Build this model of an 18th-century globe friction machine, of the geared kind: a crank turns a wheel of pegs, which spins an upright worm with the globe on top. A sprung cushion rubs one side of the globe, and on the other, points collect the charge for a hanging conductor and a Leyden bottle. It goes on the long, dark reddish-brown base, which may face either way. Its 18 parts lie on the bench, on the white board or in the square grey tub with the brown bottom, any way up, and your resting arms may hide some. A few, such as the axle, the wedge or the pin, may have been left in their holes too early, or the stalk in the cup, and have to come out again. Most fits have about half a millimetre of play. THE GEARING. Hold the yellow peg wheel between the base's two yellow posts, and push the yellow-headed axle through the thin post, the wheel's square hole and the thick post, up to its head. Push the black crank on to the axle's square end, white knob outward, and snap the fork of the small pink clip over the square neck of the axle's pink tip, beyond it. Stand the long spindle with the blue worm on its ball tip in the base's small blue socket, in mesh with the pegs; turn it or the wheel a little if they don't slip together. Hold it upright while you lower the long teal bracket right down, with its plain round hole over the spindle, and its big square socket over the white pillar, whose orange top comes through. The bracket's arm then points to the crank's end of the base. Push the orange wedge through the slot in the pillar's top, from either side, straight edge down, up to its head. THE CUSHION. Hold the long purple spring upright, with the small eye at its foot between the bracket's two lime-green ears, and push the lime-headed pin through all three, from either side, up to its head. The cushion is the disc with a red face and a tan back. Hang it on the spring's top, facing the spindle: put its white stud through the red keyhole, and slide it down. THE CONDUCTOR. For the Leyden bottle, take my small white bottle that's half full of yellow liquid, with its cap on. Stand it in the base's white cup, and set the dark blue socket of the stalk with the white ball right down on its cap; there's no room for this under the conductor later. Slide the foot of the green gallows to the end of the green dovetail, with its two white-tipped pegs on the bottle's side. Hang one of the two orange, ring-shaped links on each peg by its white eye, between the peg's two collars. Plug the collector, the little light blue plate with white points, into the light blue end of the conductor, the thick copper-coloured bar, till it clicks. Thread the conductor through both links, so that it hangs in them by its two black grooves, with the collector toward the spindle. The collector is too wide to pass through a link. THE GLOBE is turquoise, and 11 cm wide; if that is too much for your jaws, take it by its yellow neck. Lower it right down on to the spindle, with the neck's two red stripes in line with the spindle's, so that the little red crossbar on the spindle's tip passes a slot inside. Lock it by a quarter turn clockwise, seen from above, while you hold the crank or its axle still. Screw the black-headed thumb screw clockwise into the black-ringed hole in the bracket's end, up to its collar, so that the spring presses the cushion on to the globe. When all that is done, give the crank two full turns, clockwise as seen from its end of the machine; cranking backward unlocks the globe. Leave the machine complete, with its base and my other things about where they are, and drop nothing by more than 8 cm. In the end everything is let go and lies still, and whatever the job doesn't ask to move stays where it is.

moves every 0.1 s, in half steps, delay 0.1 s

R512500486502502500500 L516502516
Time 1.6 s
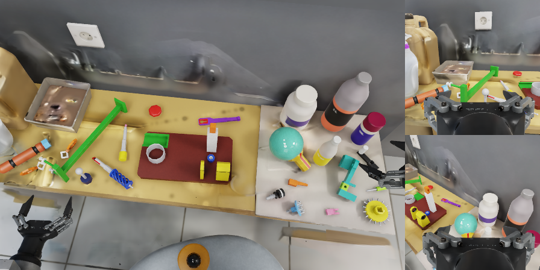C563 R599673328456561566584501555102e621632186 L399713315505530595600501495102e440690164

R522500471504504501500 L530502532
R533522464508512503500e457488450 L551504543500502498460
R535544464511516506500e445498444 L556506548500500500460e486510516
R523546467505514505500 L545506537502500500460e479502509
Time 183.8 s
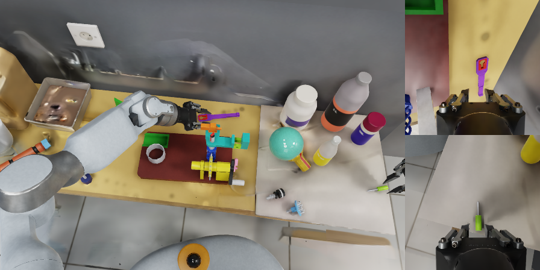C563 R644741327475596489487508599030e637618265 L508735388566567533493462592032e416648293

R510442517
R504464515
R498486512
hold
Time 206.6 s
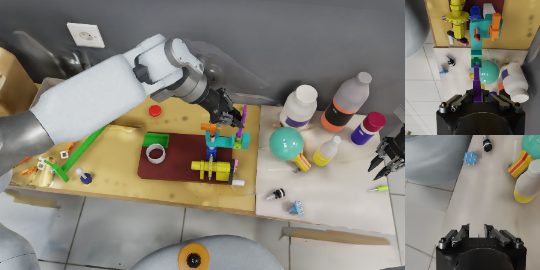C563 R624722330476591467485530594029e632609277 L527681352565576497507497600016e412612295

R577518495511500495500
R553512495506502497500
R541514496508502497500
R543518498510500497500
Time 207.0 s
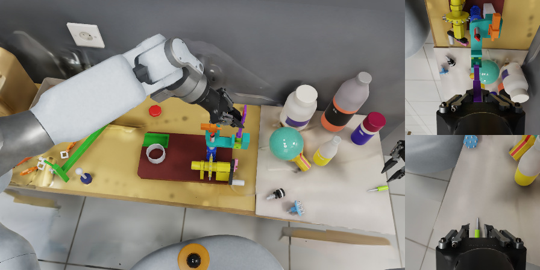C563 R636725330478594473484524596029e634610273 L527681352565576497507497600016e412612295

R537518493510502499500
R533514494508502499500
R525512495508502499500
R521508497
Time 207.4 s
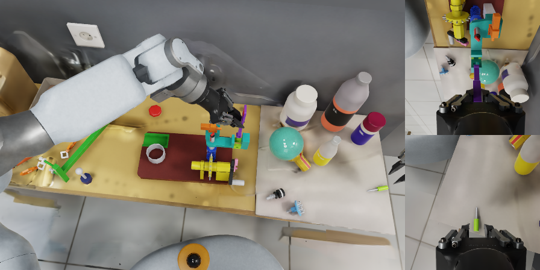C563 R643728330479596480485517597029e636613268 L527681352565576497507497600016e412612295

R508510497506502501500e506510483
R508512497506500499500
R505514495506502501500
R500512498506502501500
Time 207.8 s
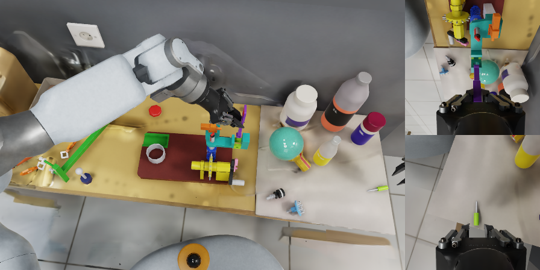C563 R645730329480597484486513598029e637616264 L527681352565576497507497600016e412612295

R502512498506502501500 Le500490498
R500510500506500501500 Le500490498
R502508500506500501500
R498504500e505524480
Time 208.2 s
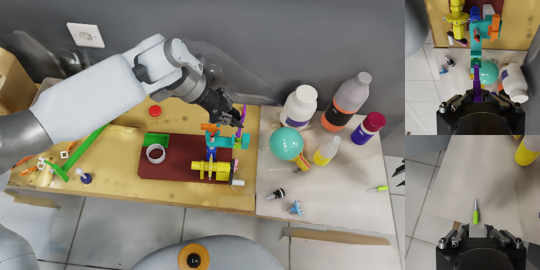C563 R646732329480597488486509599029e639620259 L527681352565576498507497600016e412611295

hold
hold
R501502494
R501504494
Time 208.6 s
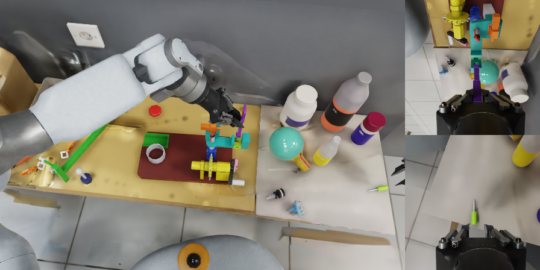C563 R646732330480597490486507599029e639623257 L527681352565576497507497600016e412611295

hold
hold
hold
hold
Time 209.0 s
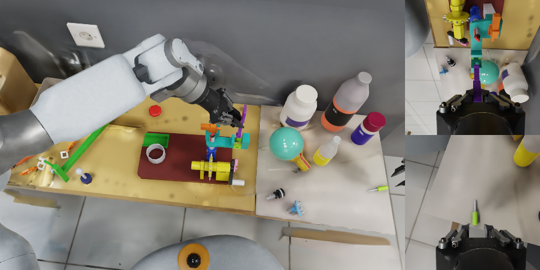C563 R646733329479597490486508599029e639623257 L527681352565576497507497600016e413611295

R499514496500502498500
R495528495
R487536492502504500500
R496534487e500498500
R491522495
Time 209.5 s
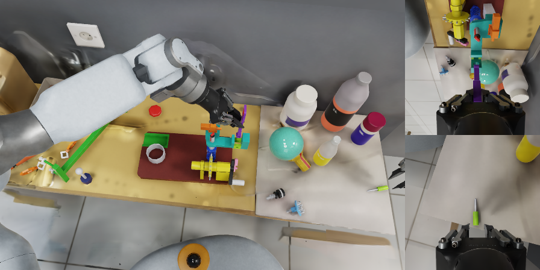C563 R645738329480598492489506599029e639622258 L527681352565576497507497600016e413611295

R497518490e498486514
R495520493e496484518
R495518495
R500510498
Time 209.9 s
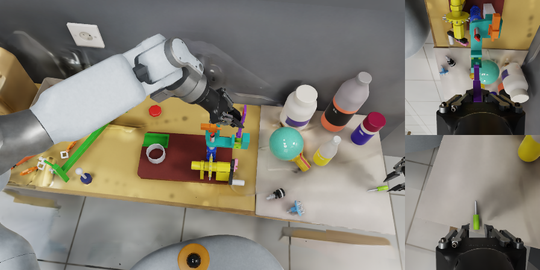C563 R644742328480598491489506599029e638619261 L527681352565576497507497600016e413611295

R500508500
R502510498
R501512496
R501512496
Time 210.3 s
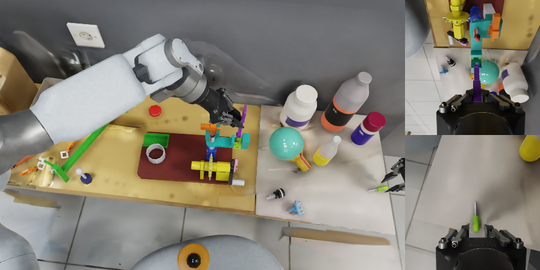C563 R643744328480598491489506599029e637617264 L527681352565576497507497600016e413611295

R501510496
R501510496
R502506498500500498471
R502502498500500498471
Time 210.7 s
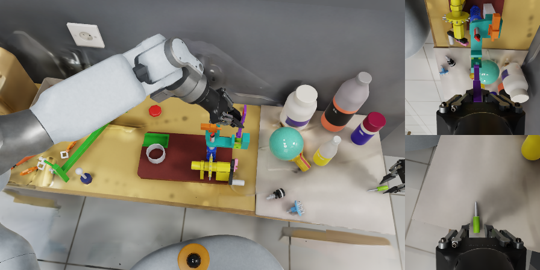C563 R643746328480598491488507599024e637616266 L527681352565576497507497600016e413611295

R498500500500502500483
R498500500500500500489
R498500500500500500489
R498500500500500500489
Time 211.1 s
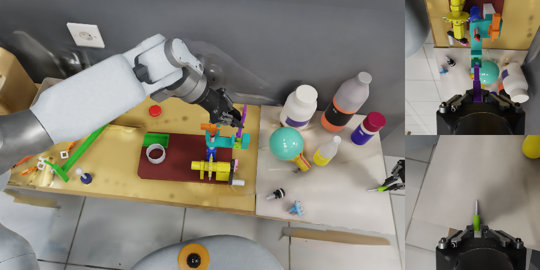C563 R643746328481598491489507599013e637616266 L527681352565576497507497600016e413611295

hold
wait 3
R498488500492502501490
R494476499486502502490
R492466503478502499490
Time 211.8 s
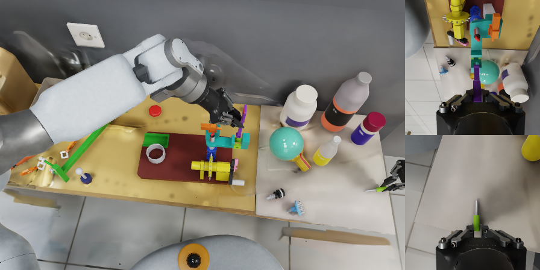C563 R642744327479597488490510599013e636615269 L527681352565576497507497600016e413611295

R482462500472506500490
R465464503468510498490
R453468502468514496490
R464478501480508497490e479496537
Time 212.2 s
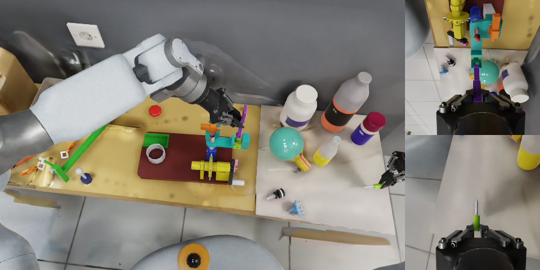C563 R635736327477592469497531595013e630610282 L527681352565576497507497600016e413611295

R460484500484508496490e487496520
R442482496482516496490
R425480500482514500490
R428482498484514500490
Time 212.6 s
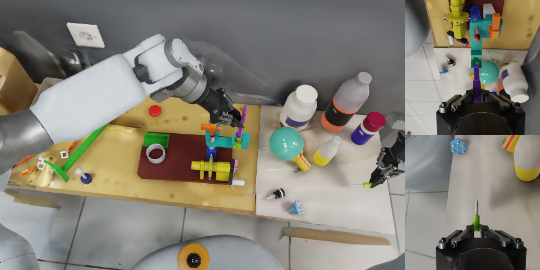C563 R625732326476588459507544590013e626609288 L527681352565576497507497600016e413611295

R428486496486516498490
R426484494488518498490
R450488497492510499490
R450488495494510499490
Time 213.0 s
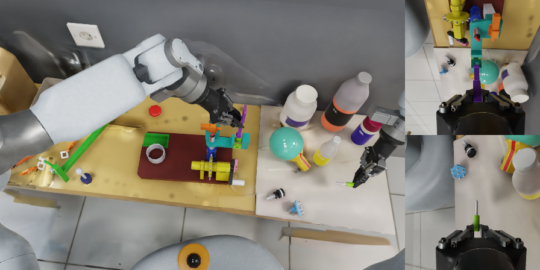C563 R611729324472584453518552583013e624607290 L527681352565576497507497600016e413611295

R436488493492518499490e493480505
R424486494492518499490e491478505
R454490494494510497490
R450490495496512499490
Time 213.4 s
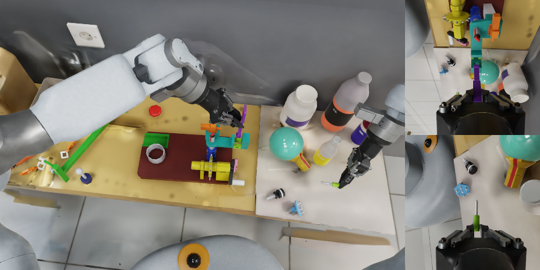C563 R599727323467582452529557577013e623604291 L527681352565576497507497600016e413611295

R438488495496520499490
R426486492496520499490
R448490495498514500490
R448488495498514502490
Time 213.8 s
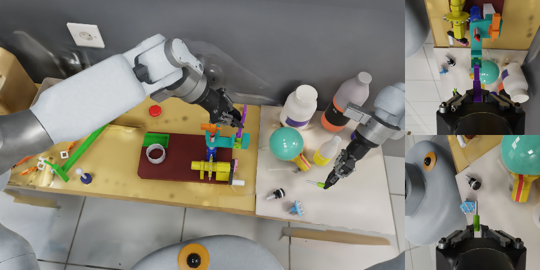C563 R587725322462581454539558571013e624602289 L527681352565576497507497600016e413611295

R436486497498522500490e501484490
R424484496498524502490e501482490
R456490494498512500490
R456490494500514500490
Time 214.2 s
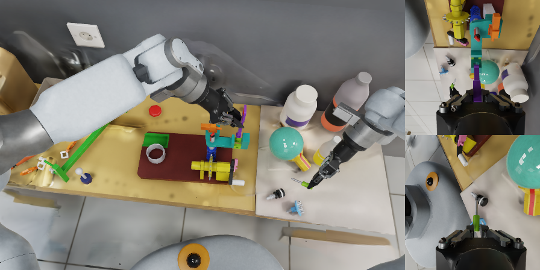C563 R575722321456580459549560563013e625600286 L527681352565576497507497600016e413611295

R440488498500524500490
R430482494499524504490e506488485
R429480500501524504490e497474492
R436484497500526500490
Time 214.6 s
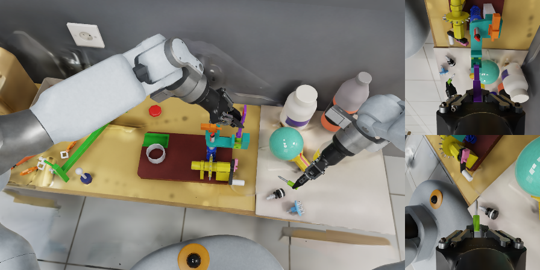C563 R563720321448579467559561553013e627599282 L527681352565576497507497600016e413611295

R448486495500522500490
R446486497502524502490e502482484
R435484501503532505490e507488479
R456488496502518502490
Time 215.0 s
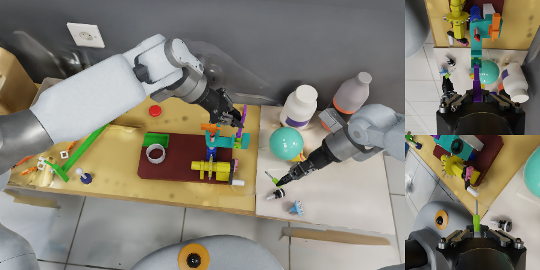C563 R550717322442579479568561540013e628596279 L527681352565576497507497600016e413611295

R456488498501520504490
R444486510503534506490e502484486
R437484505505536509490e498478488
R447488503505534505490
